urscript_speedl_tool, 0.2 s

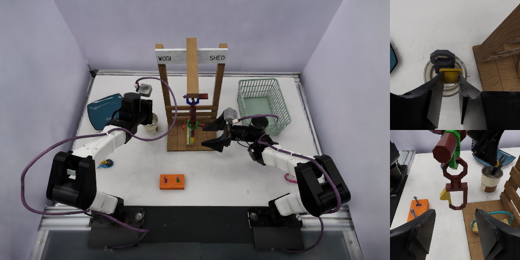R 47 751 421, -100 0 8, 8 1 100, 55. L -190 818 565, 18 56 81, 98 -4 -20, 19. Camera 956, 1 86 51, 100 -1 0

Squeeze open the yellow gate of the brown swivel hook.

speedl(in_tool([0.000, 0.000, 0.000, 0.00, 0.00, 0.00]), a=5) # right
rq_move(80) # right
speedl(in_tool([-0.022, -0.001, 0.009, 0.01, -0.05, 0.01]), a=5) # left
rq_move(255) # left
